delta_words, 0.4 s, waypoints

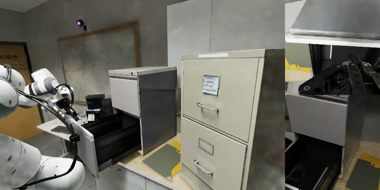R -434 342 864, 29 91 31, -71 -2 71, 0. Camera 760, -1 24 97, 100 5 0

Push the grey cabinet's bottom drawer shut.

R left 12 down 90 near 30 tipnear 2 cw 2
